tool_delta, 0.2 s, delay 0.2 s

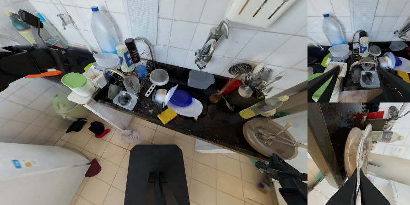R 597 500 -15, 42 35 84, 10 -94 34, 5. L -297 201 330, 35 42 84, 92 0 -38, 91. Base. Camera 570, 0 86 50, 100 0 0

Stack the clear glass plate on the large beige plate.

R495484500503497491495 L500500500500500500501
